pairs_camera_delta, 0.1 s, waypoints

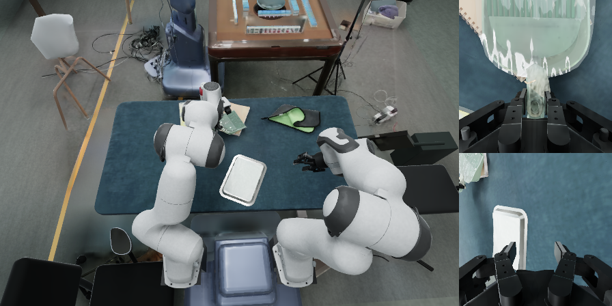R 333 59 1169, -55 24 80, 78 49 39, 55. L -79 -141 1394, 0 47 88, 52 75 -41, 22. Camera 1217, 0 -48 -88

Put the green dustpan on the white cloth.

R: position x=+0 y=+0 z=+0 rotation rx=-0.1 ry=+0.2 rz=-0.3 grip=+1 | L: position x=-1 y=-16 z=-36 rotation rx=-0.1 ry=+0.0 rz=+0.7 grip=-22
